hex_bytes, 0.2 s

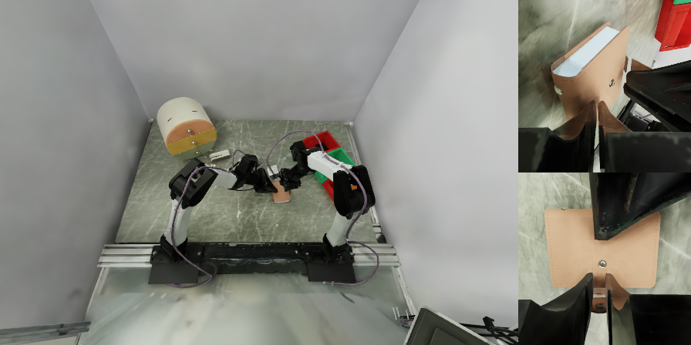R 148 905 473, -53 84 -12, -18 3 98, 12. L 101 924 475, 85 52 13, 50 -86 11, 0. Camera 956, 3 85 52, 100 -3 0

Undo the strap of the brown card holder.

75C7F979F7FD7F2803FFF7FC80B800800800800FFF
